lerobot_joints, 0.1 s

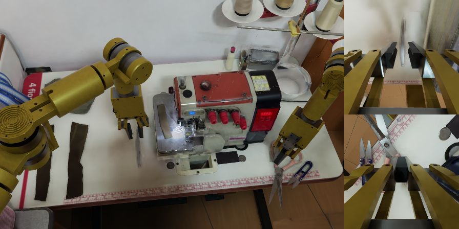R joints -29 41 19 -90 81 87 -81, 360 -336 28, -12 12 -99, 72 69 -1, 0. L joints 6 98 7 -31 -95 85 -54, 482 117 66, -6 -1 -100, 0 -100 1, 23. Camera 9 48 986, 50 -5 -86, -11 -99 0
{"right_j1.pos": -28.7, "right_j2.pos": 40.8, "right_j3.pos": 19.5, "right_j4.pos": -89.9, "right_j5.pos": 80.8, "right_j6.pos": 87.1, "right_j7.pos": -81.0, "right_grip.pos": 0, "left_j1.pos": 5.8, "left_j2.pos": 97.8, "left_j3.pos": 6.7, "left_j4.pos": -31.1, "left_j5.pos": -94.7, "left_j6.pos": 84.8, "left_j7.pos": -54.3, "left_grip.pos": 25}

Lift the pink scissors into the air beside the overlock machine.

{"right_j1.pos": -28.8, "right_j2.pos": 40.7, "right_j3.pos": 19.5, "right_j4.pos": -90.1, "right_j5.pos": 80.6, "right_j6.pos": 86.7, "right_j7.pos": -81.1, "right_grip.pos": 0, "left_j1.pos": 5.8, "left_j2.pos": 97.8, "left_j3.pos": 6.7, "left_j4.pos": -31.1, "left_j5.pos": -94.7, "left_j6.pos": 84.8, "left_j7.pos": -54.3, "left_grip.pos": 26}
